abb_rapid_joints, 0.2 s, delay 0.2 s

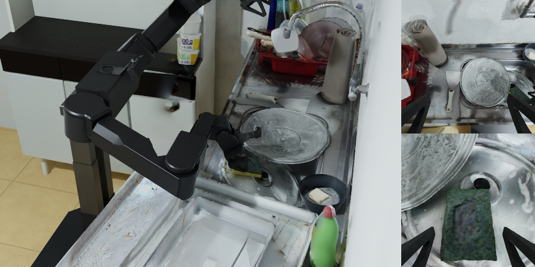R joints -83 21 91 -111 -102 -63 45, 559 5 26, 36 30 -88, 42 -90 -14, 89. L joints 134 -58 -90 100 90 42 -89, 551 332 431, 71 0 -70, 0 -100 0, 99. Torso joints 100. Base. Camera 830 -1436 1181, -22 78 -58, 96 28 0
T_ROB_R: MoveAbsJ [-82.8,21.3,90.7,-110.8,-102.1,-63.4,45.1], vmax, fine, tool0;
T_ROB_R: g_MoveTo 88.8;
T_ROB_L: MoveAbsJ [134.2,-57.7,-89.5,99.6,89.7,41.7,-89.1], vmax, fine, tool0;
T_ROB_L: g_MoveTo 99.2;
Set_torso [100.0];
Set_base [0.0,0.0,0.0];

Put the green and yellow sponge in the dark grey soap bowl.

T_ROB_R: MoveAbsJ [-80.8,18.8,93.2,-106.7,-100.5,-61.9,43.7], vmax, fine, tool0;
T_ROB_R: g_MoveTo 90.0;
